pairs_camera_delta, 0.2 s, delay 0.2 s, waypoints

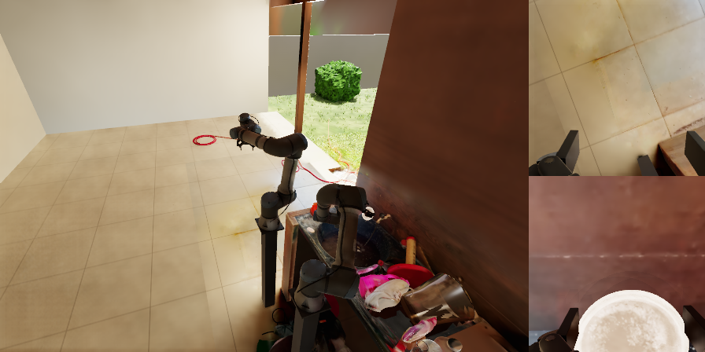R 746 247 1820, 85 21 48, 34 48 -81, 86. L -138 -206 2043, 0 69 72, 100 4 -4, 88. Camera 1208, 0 -86 -51

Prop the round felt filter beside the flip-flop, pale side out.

R: position x=+14 y=+9 z=+11 rotation rx=-0.1 ry=-0.2 rz=-0.4 grip=-38 | L: position x=+0 y=+0 z=+0 rotation rx=+0.0 ry=+0.2 rz=+0.2
